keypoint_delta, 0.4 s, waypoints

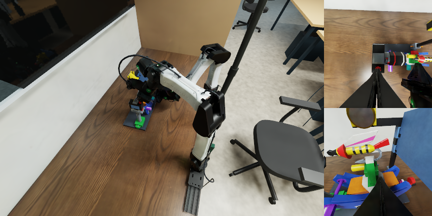R -75 642 632, -87 26 42, 44 0 90, 0. L -110 540 476, -48 87 12, 26 1 97, 0. Camera 782, 0 79 62, 100 0 0

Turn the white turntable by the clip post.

R499500492500499499499499499
